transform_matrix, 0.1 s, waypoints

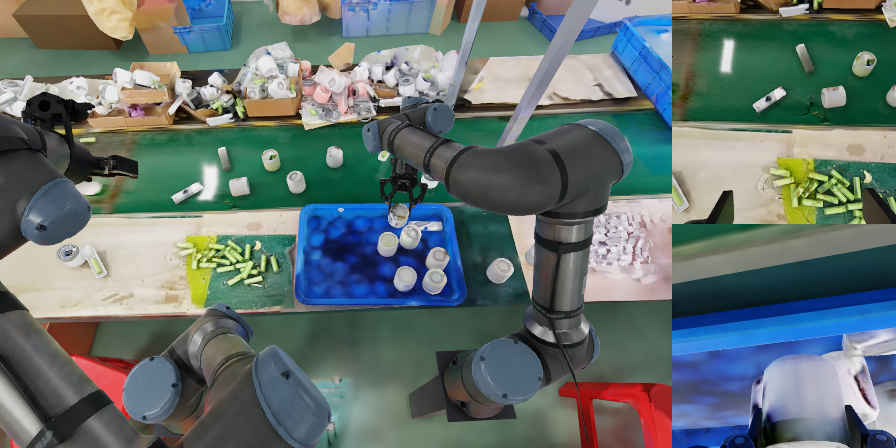R 468 -218 80, -69 14 -71, -20 -98 0, 56. L 370 413 426, 48 1 -88, 2 -100 0, 87. Camera -98 -22 975, 51 -1 -86, -5 -100 -2
right matrix: 0.696 -0.199 -0.689 0.468 -0.138 -0.980 0.143 -0.218 -0.704 -0.004 -0.710 0.080; gripper: 0.056
left matrix: 0.876 0.016 0.483 0.370 0.013 -1.000 0.011 0.413 0.483 -0.003 -0.876 0.426; gripper: 0.087

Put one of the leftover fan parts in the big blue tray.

right matrix: 0.690 -0.203 -0.695 0.468 -0.141 -0.979 0.147 -0.218 -0.710 -0.003 -0.704 0.066; gripper: 0.039
left gripper: 0.088
